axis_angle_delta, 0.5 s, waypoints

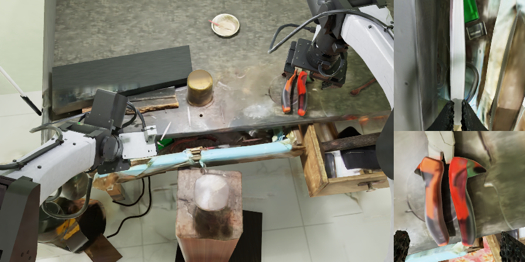R 462 -249 75, 7 6 -100, -39 -92 -8, 75. L 381 183 -13, 32 -2 -95, -94 -6 -32, 9. Camera 25 30 836, 41 -3 -91, -11 -99 -1

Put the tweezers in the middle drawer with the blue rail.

right position: 0.6 1.3 -1.6; rotation: -0.46 0.44 0.77 8.0
left position: 0.5 0.4 -2.4; rotation: 0.93 -0.30 -0.24 2.1; gripper: 0.0
